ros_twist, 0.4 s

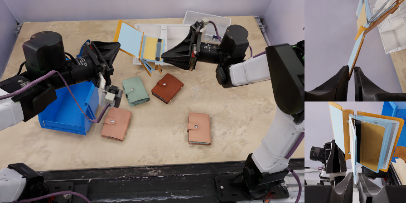R 333 -74 220, 22 98 3, 4 2 -100, 6. L 312 63 272, 51 -82 -25, -6 25 -97, 7. Camera -119 -15 702, 53 -2 -85, -4 -100 0

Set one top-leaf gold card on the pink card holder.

right_twist: {linear: {x: 0.000, y: 0.000, z: 0.000}, angular: {x: 0.02, y: 0.00, z: 0.00}}
right_gripper: {position: 0.000}
left_twist: {linear: {x: 0.001, y: 0.000, z: -0.030}, angular: {x: -0.04, y: 0.00, z: 0.00}}
left_gripper: {position: 0.000}
